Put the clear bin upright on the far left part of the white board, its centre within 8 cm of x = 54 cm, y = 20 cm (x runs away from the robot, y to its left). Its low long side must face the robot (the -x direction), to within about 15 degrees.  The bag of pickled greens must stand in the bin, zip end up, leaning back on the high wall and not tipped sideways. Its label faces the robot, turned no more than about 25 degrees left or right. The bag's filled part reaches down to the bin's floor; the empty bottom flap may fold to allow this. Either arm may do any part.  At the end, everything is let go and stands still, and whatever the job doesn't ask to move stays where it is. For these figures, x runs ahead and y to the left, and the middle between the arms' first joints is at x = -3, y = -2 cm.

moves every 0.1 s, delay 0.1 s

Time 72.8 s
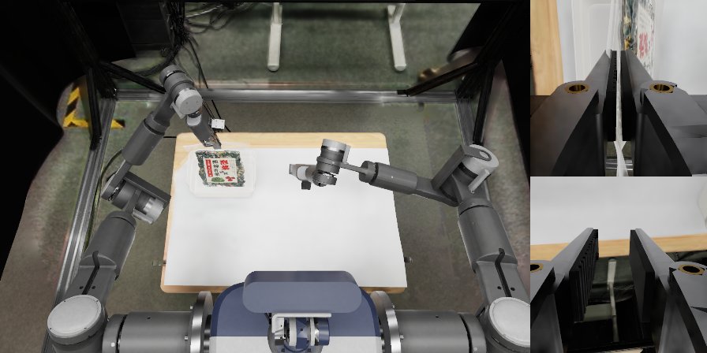C567 R524802389490586551401488500021e613740342 L461774394517598504499504400002e405742345

L501506510
L500507511
L500506511
L500506511
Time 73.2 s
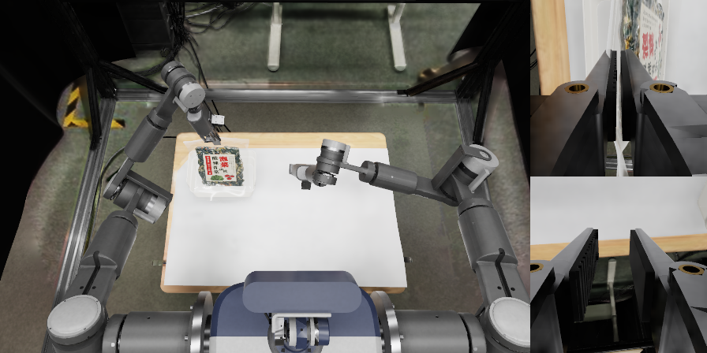C567 R524802389490586551401488500021e613739342 L461777399517598504500504400002e406741346

L499503507
Re502494502 L499503506
Re502493502 L500504508
L500503506
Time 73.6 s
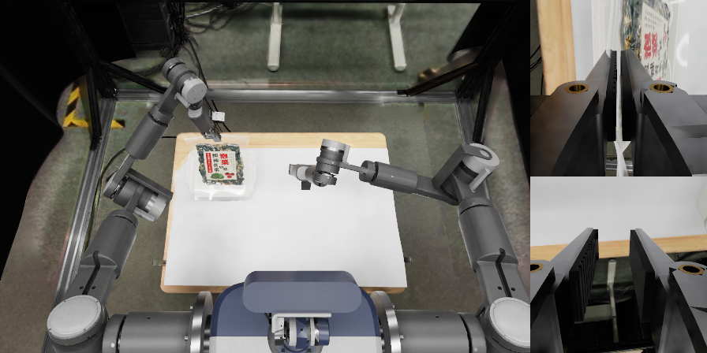C567 R524802389490586550401488500021e613738343 L461779403517598504500504400002e407740346

L500503506
L500503507
L500503506
L500502505
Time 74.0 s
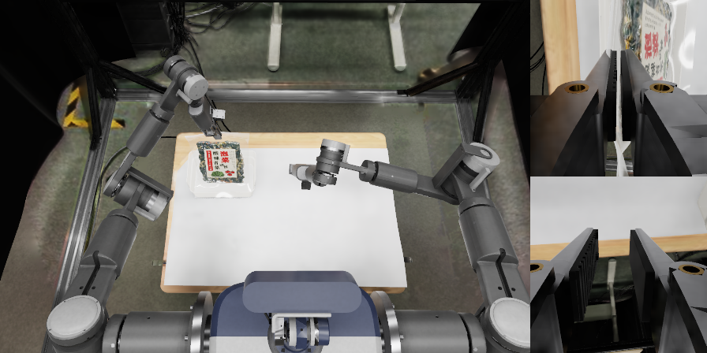C567 R524802389490586551401488500021e613738343 L461780406517598504500504400002e407739347

L500502505
L500502505
L500502504
L500501504e506499500
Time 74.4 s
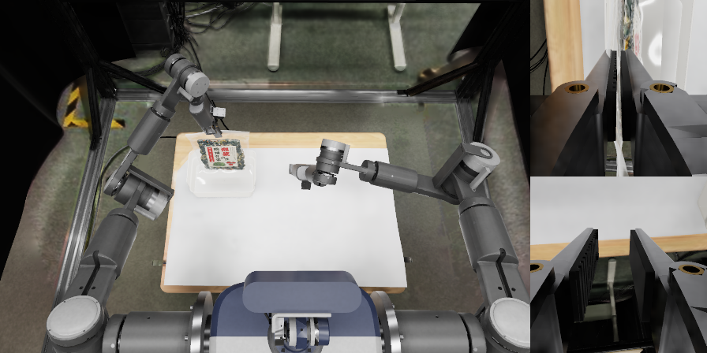C567 R524802389490586551401488500021e613738343 L461781408517598504500504400002e407738347

Re501494502 L500501503e506499500
Re501493502 L501501502
L500501502
L500501502
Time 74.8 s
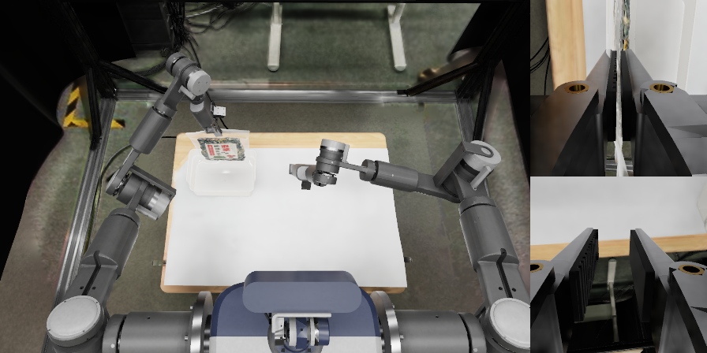C567 R524802389490586551401488500021e614736343 L461782409517598504500504400002e409738347

L500501502
L500501502499500500498
L500500503
L500500503
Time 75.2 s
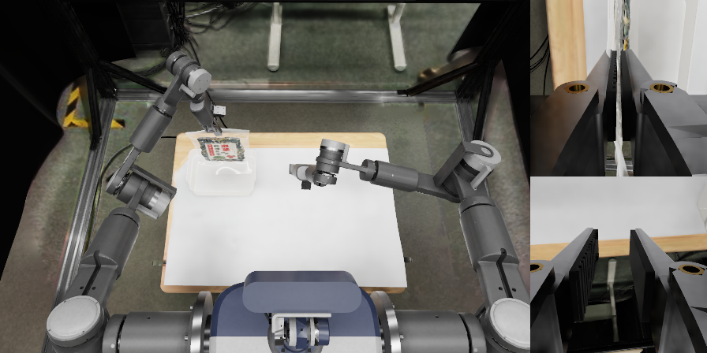C567 R524802389490586551401488500021e614736343 L461782410517599503500504400002e409737347

L500501502
L500501502
L500500502
Re501494502 L500501502
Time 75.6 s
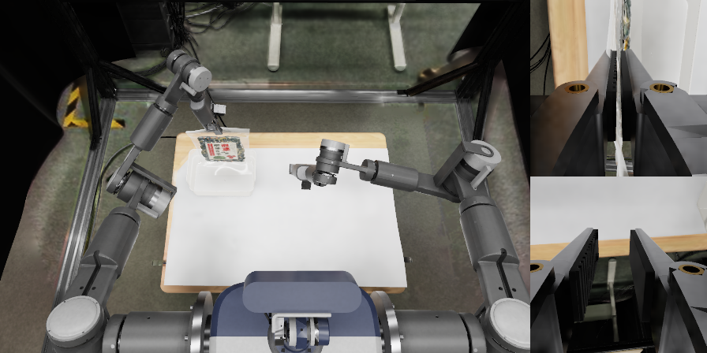C567 R524802389490586551401488500021e614736344 L461782411517599503500503400002e410736348

Re501493502 L500501502
L500501502
hold
hold
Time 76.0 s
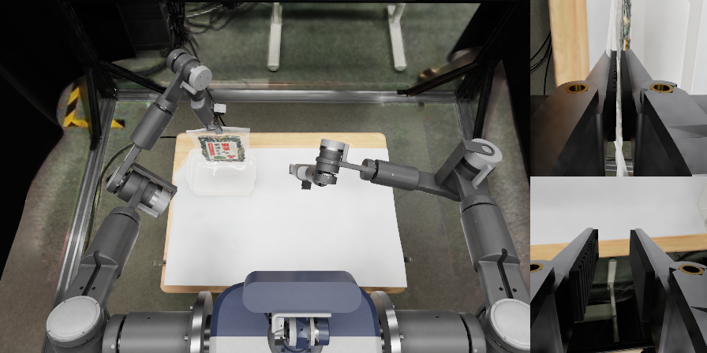C567 R525802389490586551401488500021e614734344 L461783412517598503500503400002e410736348

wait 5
L500504497
L500508494
L499506496
L499506495
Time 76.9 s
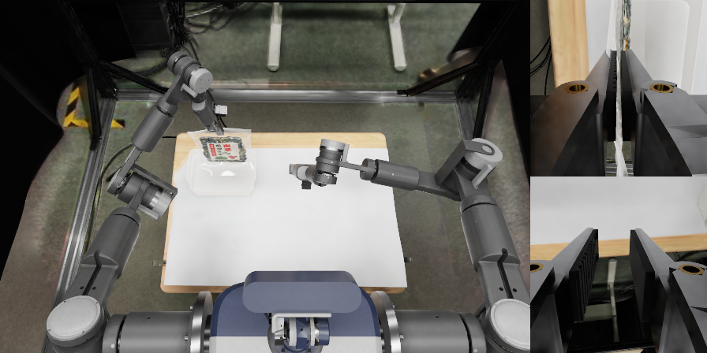C567 R525802389490586551401488500021e614734344 L462784411518598504499504400002e410738347

L499508494
L500507496
L500506499
L500506502499500500498
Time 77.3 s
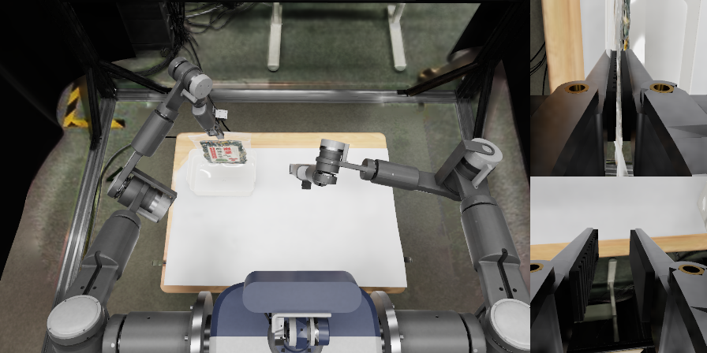C567 R525802389490586551401488500021e614734344 L462786409518598504499504400002e409740346

L499504504
L499502506
L500501506499500500498
L500501505
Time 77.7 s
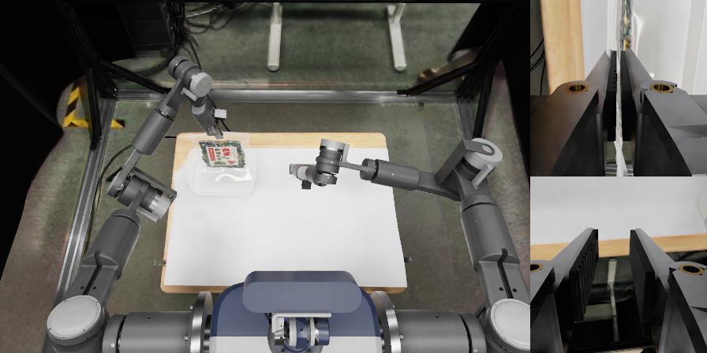C567 R525802389490586551401488500021e614734344 L461789411517598502500502400002e409740347

L500500505
L500500504
L500501504
L500501503499500500498
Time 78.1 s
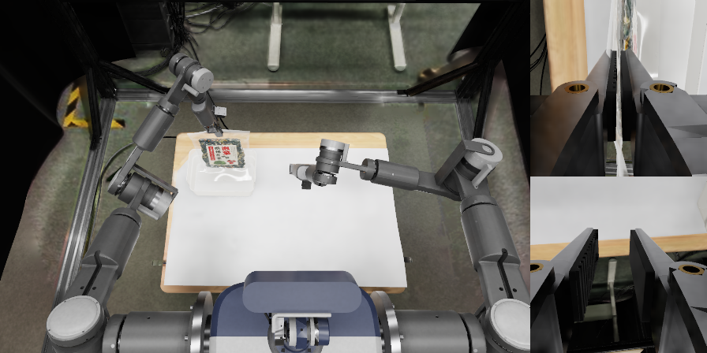C567 R525802389490586551401488500021e614734344 L461789413517599502500502400002e410737347

L500500503
L500500503
L500500502
L500500502
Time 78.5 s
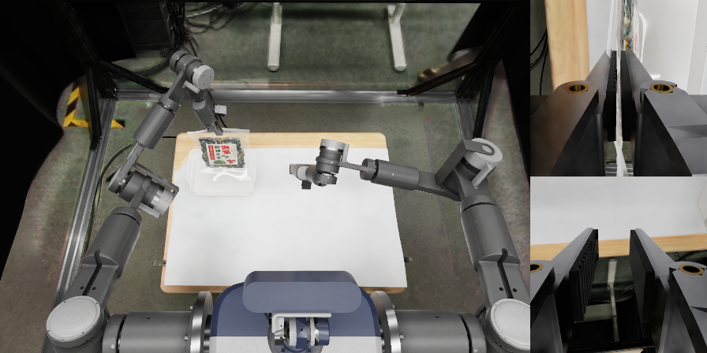C567 R525802389490586551401488500021e614734344 L461789414517599501500501400002e411736348

L500500502
L500501502
L500501502
L500500502499500500498
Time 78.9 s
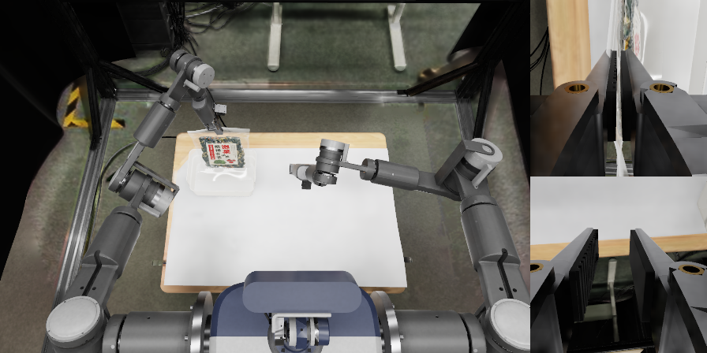C567 R525802389490586551401488500021e614734344 L461789415517599501500501400002e412735348

L501500503
L501500503
L500500502
L500500502
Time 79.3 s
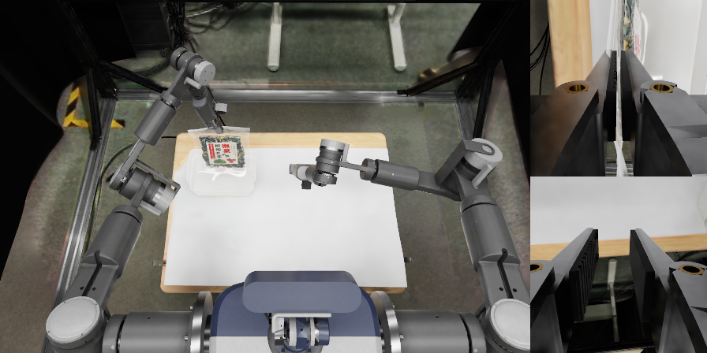C567 R525802389490586551401488500021e614734344 L461790416517599500500500400002e412733348

L500500502
hold
hold
hold
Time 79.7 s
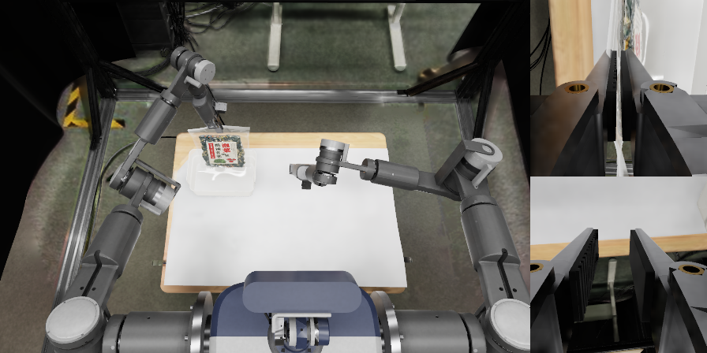C567 R525802389490586551401488500021e614734344 L461790417517599500500500400002e413733349

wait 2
L500500501499500500539
L500500501499500500539
L500499500500500500532
L500500500500500500512
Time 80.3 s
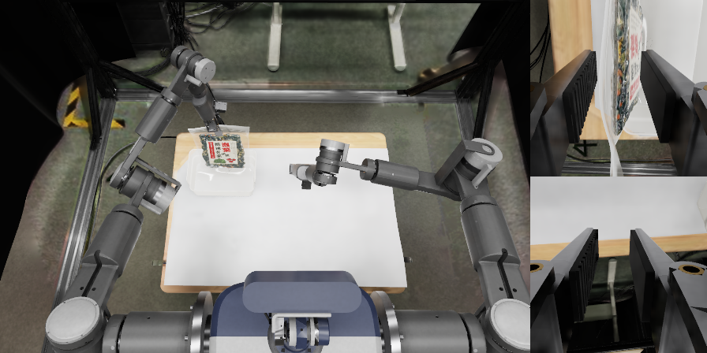C567 R525802389490586551401488500021e614734344 L461790417517599500500500400029e413732349

hold
hold
hold
hold
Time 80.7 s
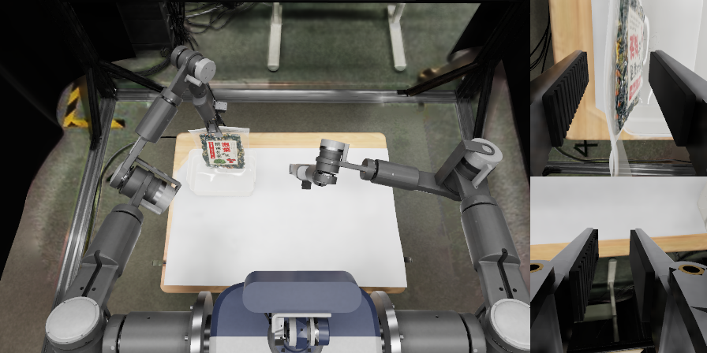C567 R525802389490586551401488500021e614734344 L461790417517599500499500400040e413732349

L500495499500500500512
L500491499500500500512
L500489499500500500509
L500488499
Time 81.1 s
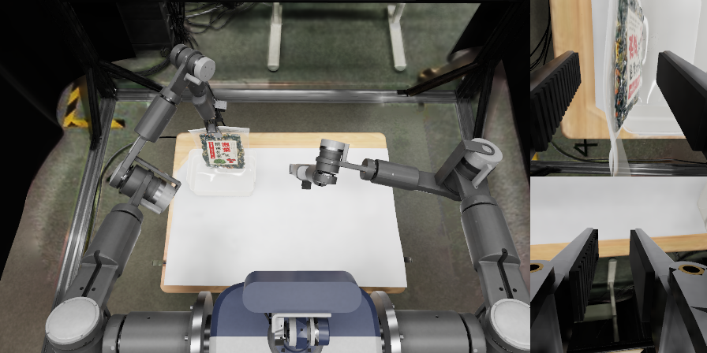C567 R525802389490586551401488500021e614734344 L461788417517599500500500400050e413731349

L500488499
L500488499
L500488499
L501488499
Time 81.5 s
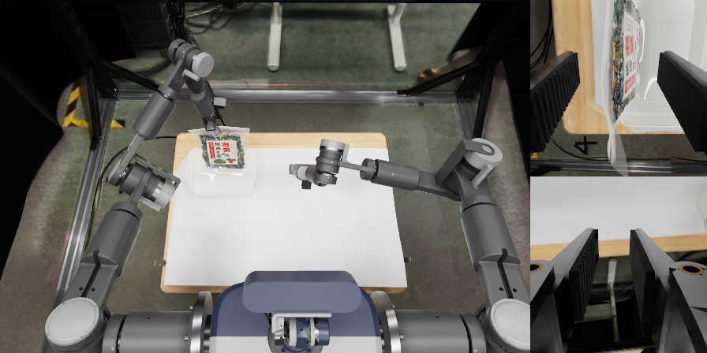C567 R525802389490586551401488500021e614734344 L461783416517599500499500400051e413728350

L501488500
L500488499
L500488499
L500488499
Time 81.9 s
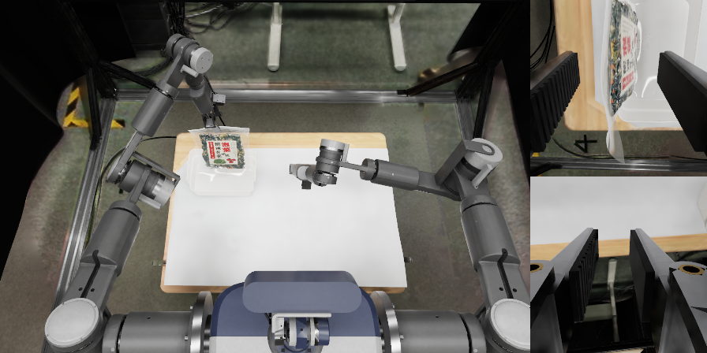C567 R525802389490586551401488500021e614734344 L461778416517599500499500400051e413726350

L500493500
L501498500
hold
hold
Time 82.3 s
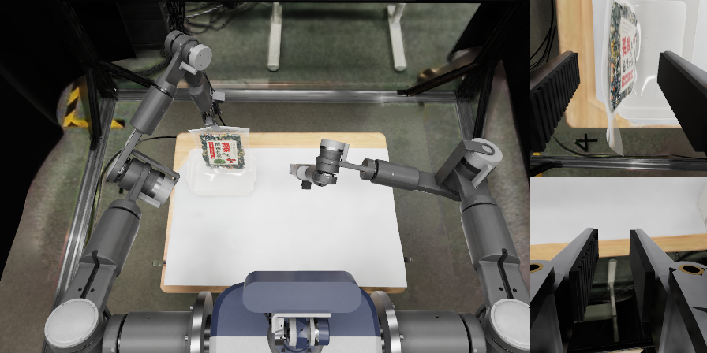C567 R525802389490586551401488500021e614734344 L461775416517599500500500400051e413725350

hold
hold
hold
hold
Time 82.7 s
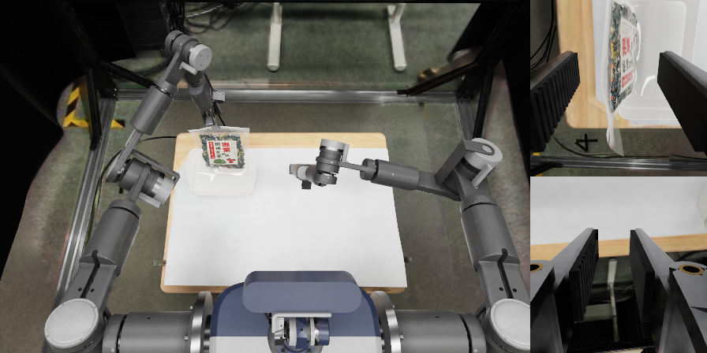C567 R525802389490586551401488500021e614734344 L461775416517599500500500400051e414725350

hold
hold
hold
hold
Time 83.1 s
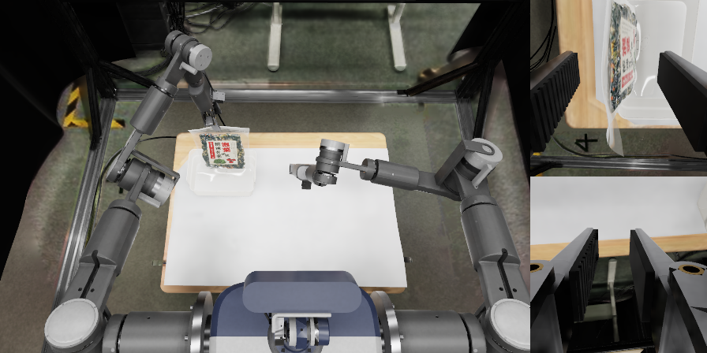C567 R525802389490586551401488500021e614734344 L461775416517599500500500400051e414725350

hold
hold
hold
hold
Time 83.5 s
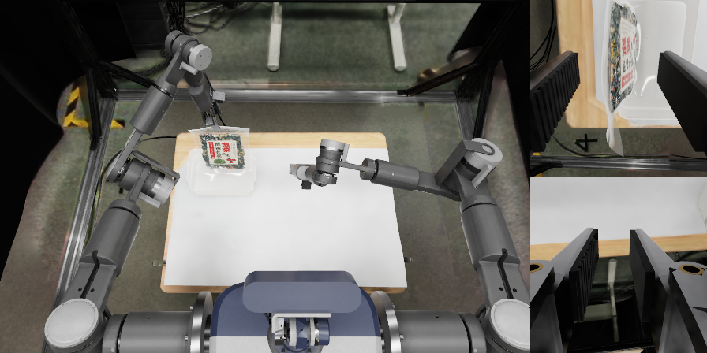C567 R525802389490586551401488500021e614734344 L461775416517599500500500400051e414725350

done
